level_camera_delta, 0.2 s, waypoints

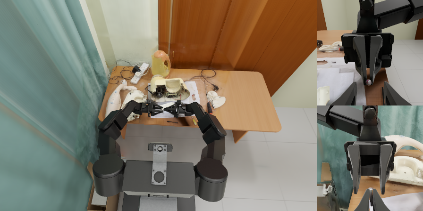R 46 1067 656, -100 1 3, 3 0 100, 4. L 17 1068 655, 100 2 -5, -5 0 -100, 31. Camera 1194, 0 84 54, 100 0 0

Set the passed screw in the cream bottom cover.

R500500500501500501496 L503497502500499500501
